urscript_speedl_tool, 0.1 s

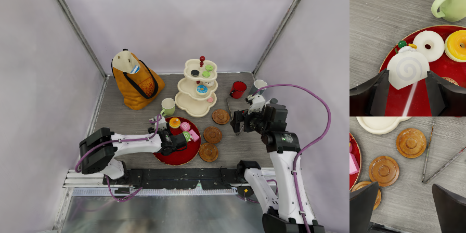R 297 633 335, -21 61 77, 97 0 26, 82. L -105 757 332, -32 49 81, 94 4 35, 53. Camera 854, -2 87 50, 100 2 0

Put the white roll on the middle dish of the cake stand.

speedl(in_tool([0.000, 0.000, 0.000, 0.00, 0.00, 0.00]), a=5) # right
rq_move(10) # right
speedl(in_tool([0.076, 0.055, 0.039, -0.42, 0.22, 0.19]), a=5) # left
rq_move(130) # left
